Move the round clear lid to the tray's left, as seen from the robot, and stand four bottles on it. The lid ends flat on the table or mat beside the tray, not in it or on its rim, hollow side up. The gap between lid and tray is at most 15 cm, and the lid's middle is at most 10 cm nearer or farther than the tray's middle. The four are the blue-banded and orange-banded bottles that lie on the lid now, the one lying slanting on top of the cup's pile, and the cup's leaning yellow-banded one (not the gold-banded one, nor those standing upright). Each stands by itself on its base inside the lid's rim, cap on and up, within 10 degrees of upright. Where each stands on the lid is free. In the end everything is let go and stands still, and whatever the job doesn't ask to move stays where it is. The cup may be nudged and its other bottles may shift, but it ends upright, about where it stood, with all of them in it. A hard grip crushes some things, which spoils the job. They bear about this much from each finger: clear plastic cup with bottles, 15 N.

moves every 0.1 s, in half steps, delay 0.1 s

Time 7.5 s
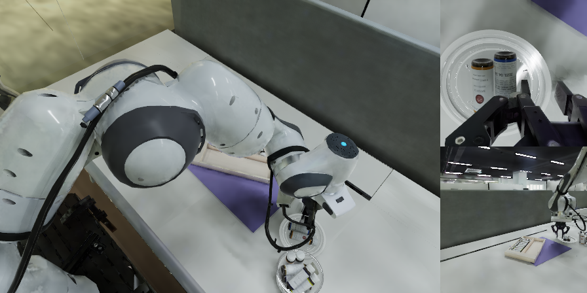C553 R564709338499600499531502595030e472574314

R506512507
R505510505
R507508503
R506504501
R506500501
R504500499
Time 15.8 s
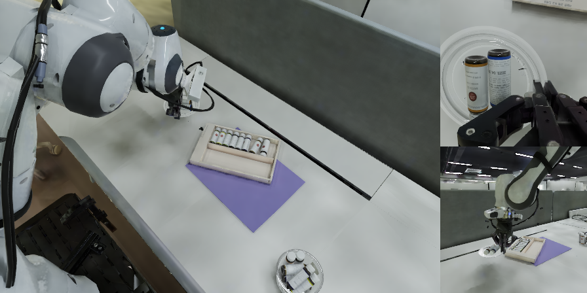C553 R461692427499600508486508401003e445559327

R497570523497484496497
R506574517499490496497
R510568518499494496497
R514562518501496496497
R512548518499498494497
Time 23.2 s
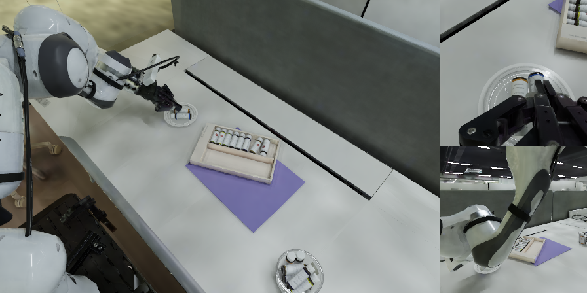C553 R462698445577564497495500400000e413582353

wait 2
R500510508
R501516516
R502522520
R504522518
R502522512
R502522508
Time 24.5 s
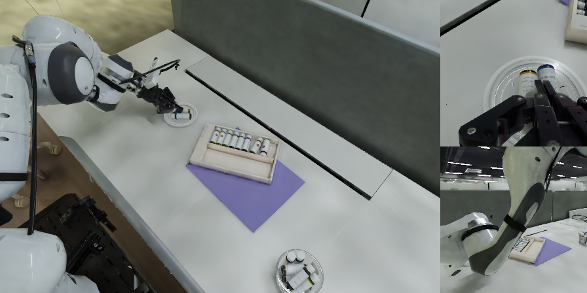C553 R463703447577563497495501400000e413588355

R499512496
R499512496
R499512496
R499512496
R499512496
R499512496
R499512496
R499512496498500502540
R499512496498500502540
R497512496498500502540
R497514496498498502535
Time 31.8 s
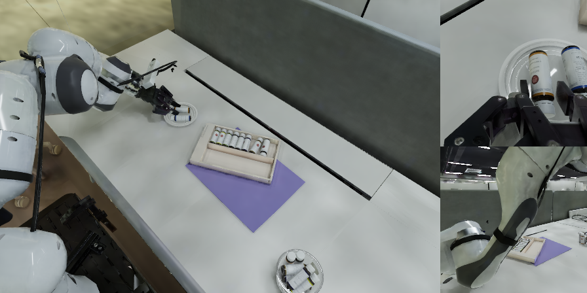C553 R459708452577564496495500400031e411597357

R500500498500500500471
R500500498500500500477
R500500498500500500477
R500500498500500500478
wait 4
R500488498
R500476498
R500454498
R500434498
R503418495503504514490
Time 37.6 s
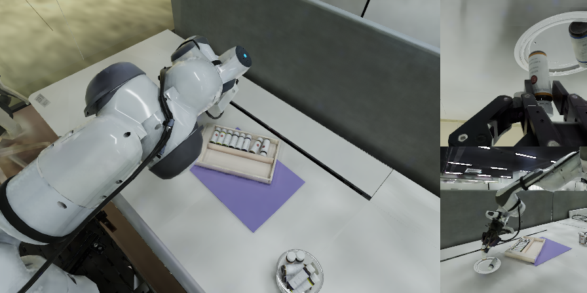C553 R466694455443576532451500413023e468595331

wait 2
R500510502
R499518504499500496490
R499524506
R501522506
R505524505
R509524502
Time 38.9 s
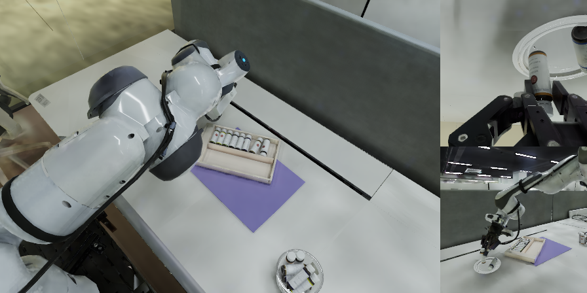C553 R465698455442575531451499413023e468597332

R510518498499502494490
R510514500499502494490
R510512500500502492490
R510510500500502492490
R510510500500502492490
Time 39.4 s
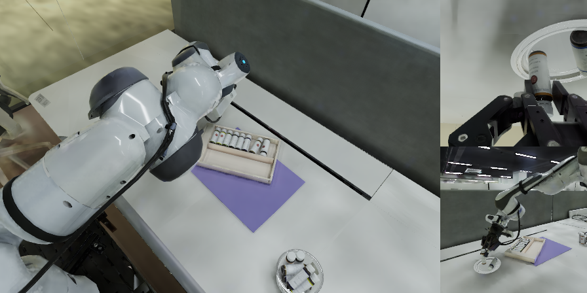C553 R465699455442575531451498413023e468598332

R508510498499500494490
R505510497
R505508497
R505508497
R505508497
R505508495
R505508495
R505508495
R504508497
R500508498
R500508498499500496519
R500508498499500496519
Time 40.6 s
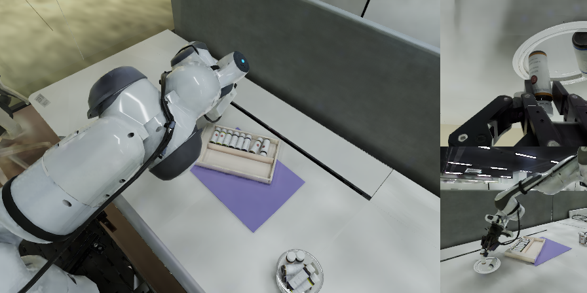C553 R465699456443576532451500413023e468598333

R499508496500500498519
R497502496498500500511
R495496497
R495496497
R495496497
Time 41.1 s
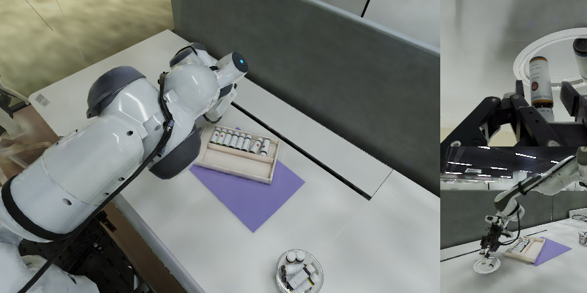C553 R465701456445577531451500413042e467598333

R495496497
R495496497
R495496497
R498494498
R498494498
R505484495
R511472492
R518464486
R521456481
R520452479
R516450478
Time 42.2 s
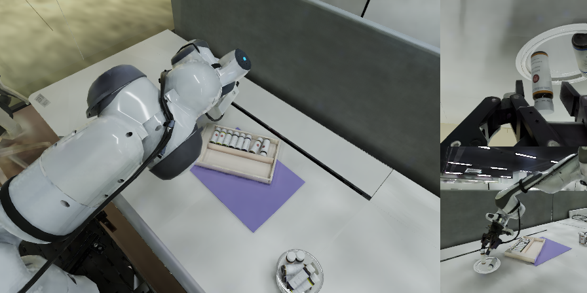C553 R468697455445577532450501413042e468596332

R512446477494498493500
R505440476493496485500
R497448474488492472491
R492458471486490460491
R490472471484490450494
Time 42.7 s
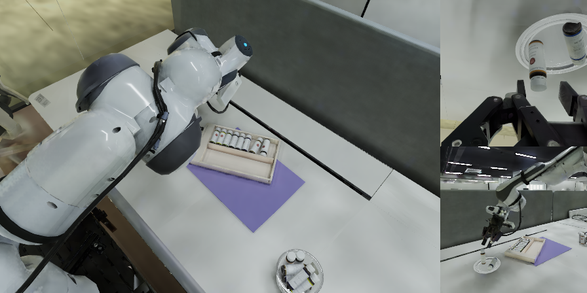C553 R470688453449581529453503412035e467588330

R491482475483490446500
R492488479484492444500
R494490481485492446500
R496490480487492446500
R498490480489492445500
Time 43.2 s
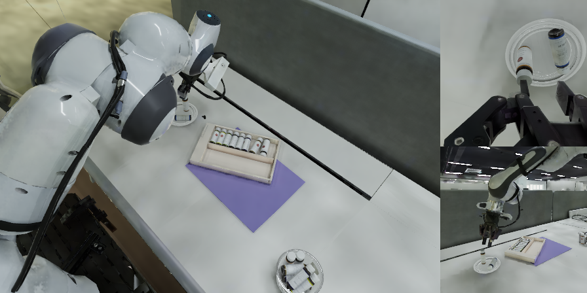C553 R466685450475595517463506407032e456575333

R498488482489492445500
R497488484489492447500
R495486487489490447500
R496486489491490449500
R494488489491490449500
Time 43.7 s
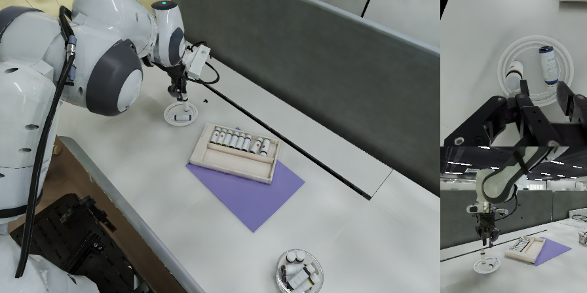C553 R465685447507600507474508404032e443568337

R491488488491490449500
R491488488490492451500
R491488486490492451500
R491488486487492450500
R491488486489492449500
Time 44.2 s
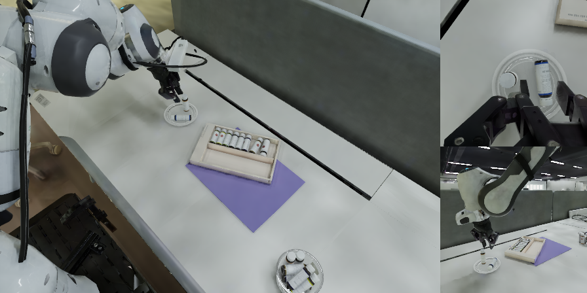C553 R462685445537593502485508401032e430566341

R489492488489490449500
R487496488489490449500
R488508490489490449500
R487518495490490451500
R490540500492494461500
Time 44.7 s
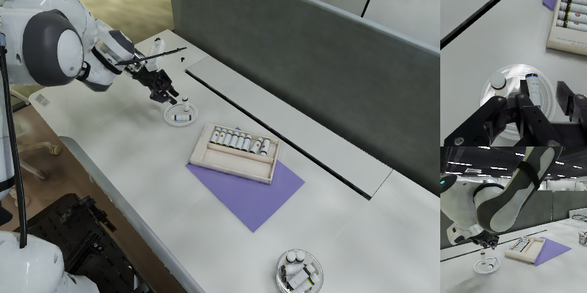C553 R460684442565576499495503400032e418567344

R495554505494496473500
R500556510498498480500
R508538517501500487500
R506530521502502491500
R505524523503502493500
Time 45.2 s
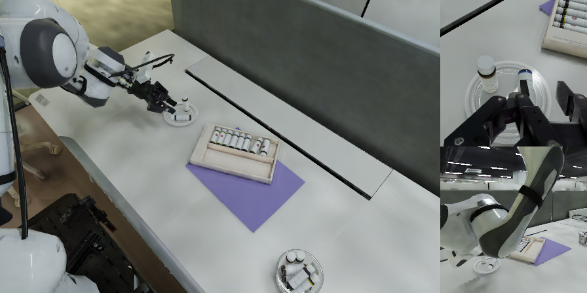C553 R458693439575566498499498400032e412573348

R501522524503502495500
R499524523503502495500
R498526521503502495500
R498526521503502495500
R498526521503500495500
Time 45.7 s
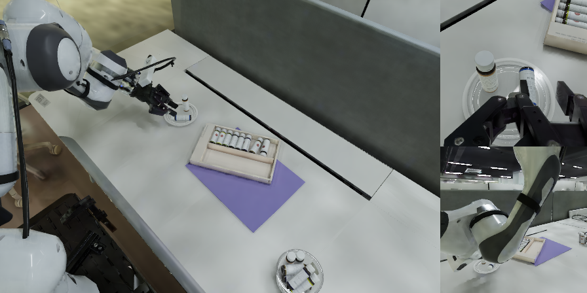C553 R459696440575566498498498400032e412576350

R498522521503500495500
R496516521
R496510521
R496508521505500497500
R498506521505500497500
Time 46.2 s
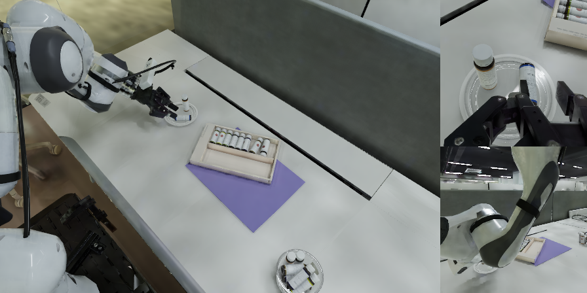C553 R459699440576565497498498400032e412578351

R498506519
R499506513
R500506508
R500502502
hold
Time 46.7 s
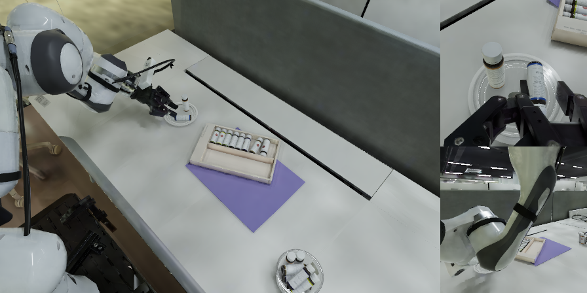C553 R459699442577564499499500400032e411580352

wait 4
R507512503
R513522505
R516526507
R514532507
R508534509
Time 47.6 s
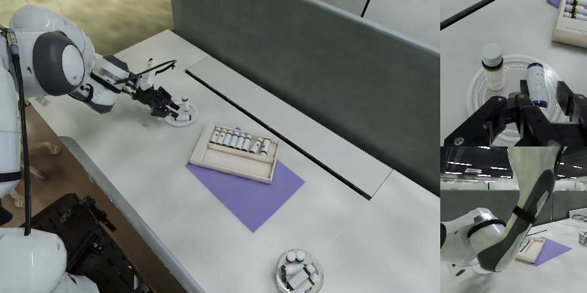C553 R460701442577564498498500400032e411581352

R504532509
R502530510
R502528510
R501526506
R500526502
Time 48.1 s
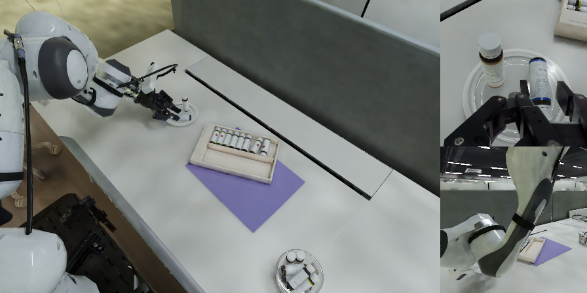C553 R461705442577564498498499400032e411584353

R500522502
R501516504
R501510504
R501508506
R501508506
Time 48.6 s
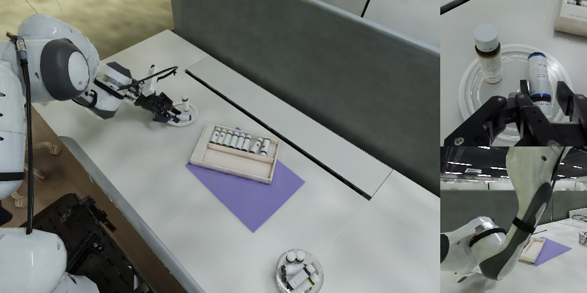C553 R460707442577564498498499400032e411585354

R503506504
R503506504
R502504502
hold
hold
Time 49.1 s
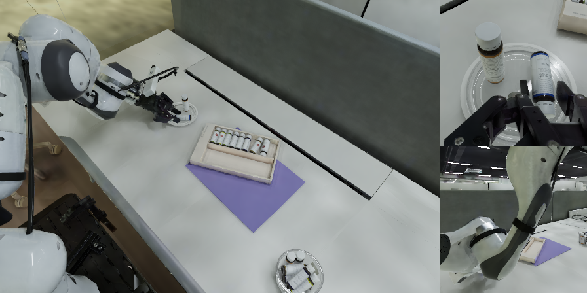C553 R461708442577564499499500400032e412586354

hold
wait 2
R498500498500498498468
R498500498500498498468
R498500498500500500471
R498502498500500500477
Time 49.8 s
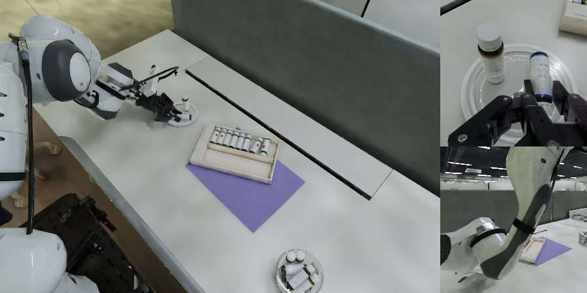C553 R461708443577564499499500400023e412586354

R497502496500500500477
R498502498500500500478
R498502498
R498502498
R498502498
R498502498
R498490498
R498478498
R497460496
R497442496
R499420496502504512490
R504404491504506522490
R507410482505510536490
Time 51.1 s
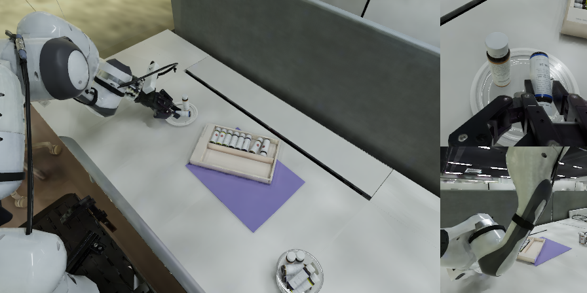C553 R460704445576565501498503400023e413583353

R512422477507512545490
R513438473508512549490
R510450471509512551490
R504460473509510551490
R499464474509510551490
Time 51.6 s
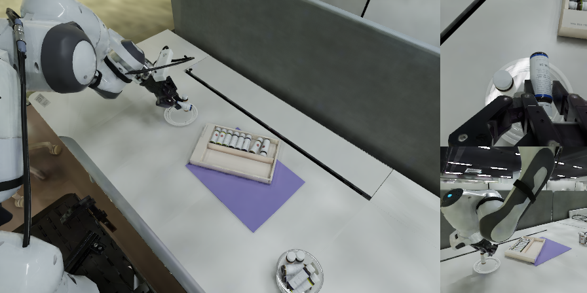C553 R463694445557582501487510401023e422572347

R497466476511508551490
R497466478511508551490
R497466478513508550490
R500466480513508550490
R500466482513508550490
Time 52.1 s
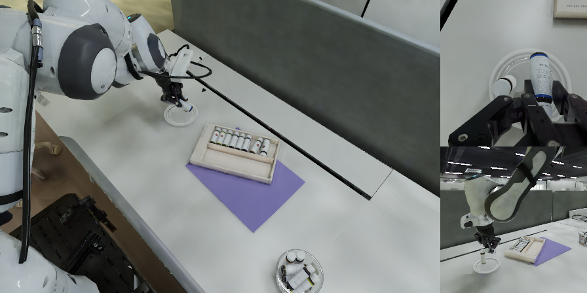C553 R464691444528596505474513404023e434567340

R498466482513508550490
R499468484514508548490
R497468486516506548490
R495472487516506548490
R496474489516506548490
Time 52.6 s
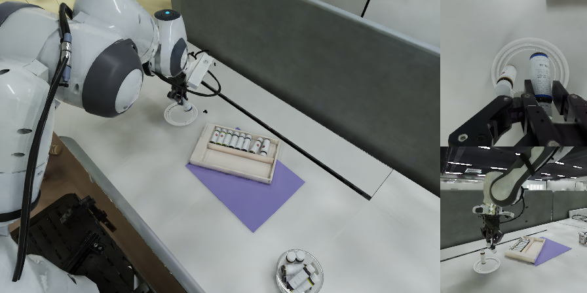C553 R465687443498599513461511408023e446565333

R496480493518508549490
R497484495518508549490
R495488497518508549490
R495490497518506549490
R494494499519506551490
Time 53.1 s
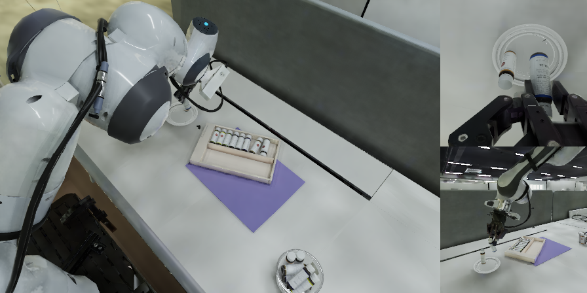C553 R467683442471592525449507414023e458568325

R492498500519506551490
R492514502515502544490
R493526506514500536490
R489526508512498526490
R486524511510496518490
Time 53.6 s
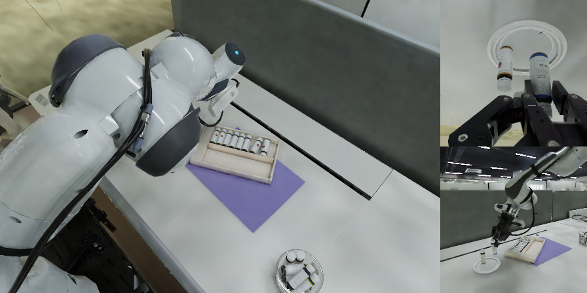C553 R468687441452581535442500419023e469575320

R486518511509494512490
R488512511508492507490
R490508510507492505490
R492508510507492503490
R494510509507494503490
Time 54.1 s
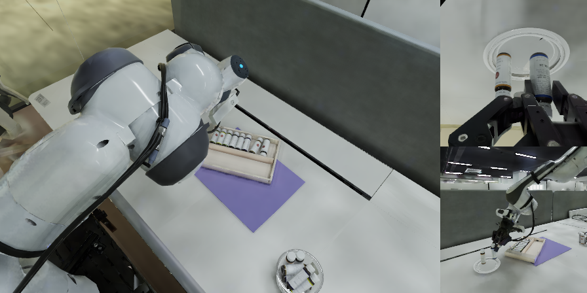C553 R467692441448577536441498419023e472581320

R494512509507494503490
R494510509506494501490
R496506509506494501490
R496502509506494501490
R498500509506494499490
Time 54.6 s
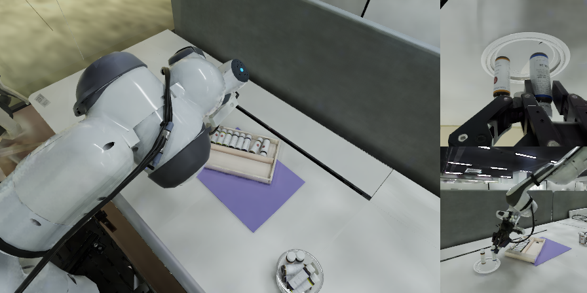C553 R466694441447577536442498419023e473582320

R498498509506494499490
R498498509506494499490
R498498509504496499490
R497500505
hold
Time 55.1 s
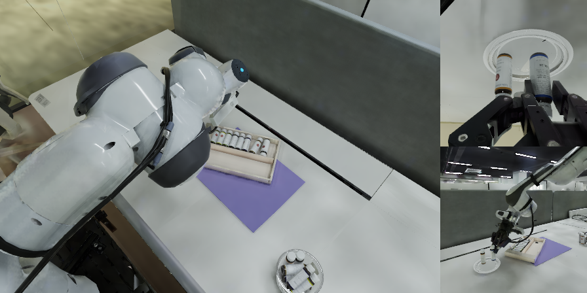C553 R466694442446576537443500418022e473583321

hold
R502502498
hold
hold
hold
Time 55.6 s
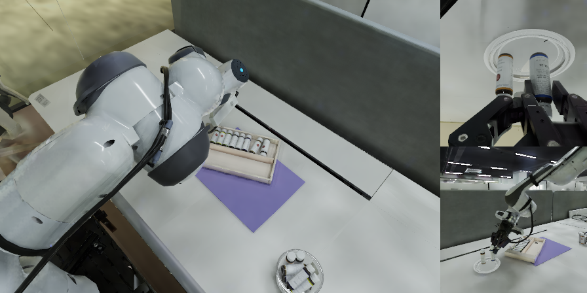C553 R466694442447576537443500418022e472583321

hold
R502510502
R503518504
R505524505
R503520505
R501518506
R501516504
R501516504
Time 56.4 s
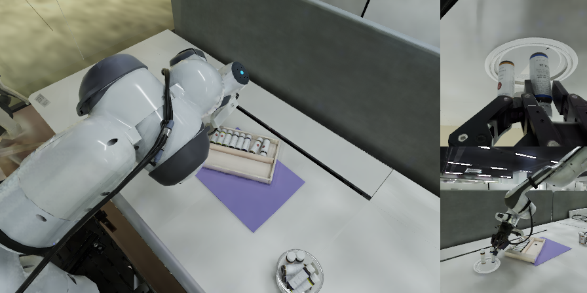C553 R467697443447576536443500418022e472585323

R500516502
R500516500
R499516496
R499512496
R500508498
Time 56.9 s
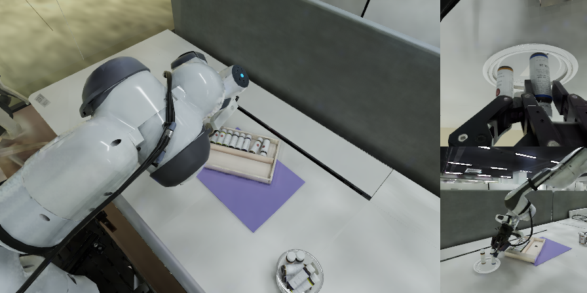C553 R467699442446576536443499417022e472586323

R500506500
R500506500
R500506500
R500506500
R500506500
R500506500
R500506500502500500519
R500506500502500500519
R500506500502500500519
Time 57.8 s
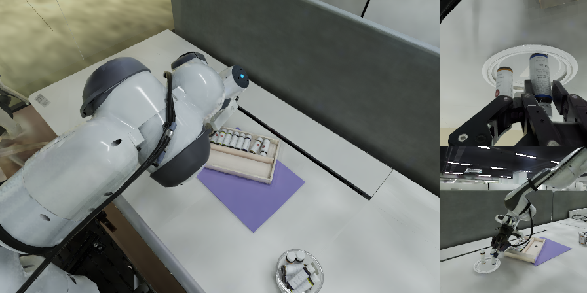C553 R467700442446576536444500417026e472587323

R500502498500500500511
R500496498
R502490500
R502490500
R502490500
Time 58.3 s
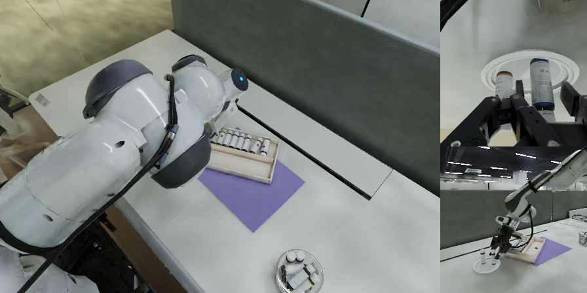C553 R466702442446576537444500417042e473588323

R502492498
R502494498
R499496496
R499496496
R505486493
R510474488
R515464485
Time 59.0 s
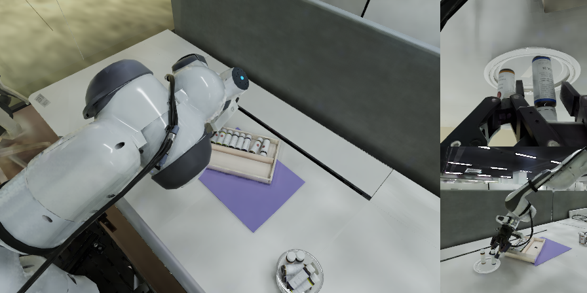C553 R467700443447576537444501417042e473587322

R516458478
R513454475
R509452474
R503436475
R499420476495500503500
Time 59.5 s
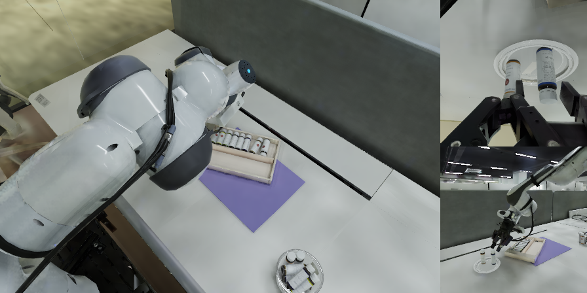C553 R472693442447576538444502417042e473583320

R498404472495500503500
R498396470495502503500
R511410445488512502494
R520426420484520501494
R534454391476530501500
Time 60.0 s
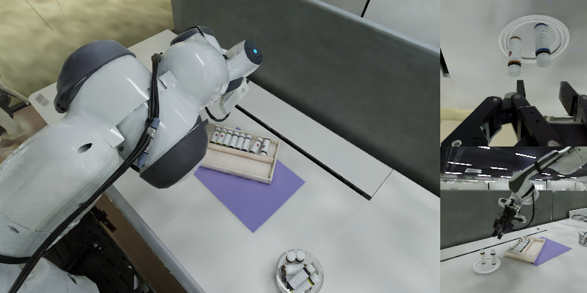C553 R476676439449577538442501419037e471573314

R544474368471538500500
R549486355469542498500
R556492349466546495500
R559494351468550492500
R560492355467552490500
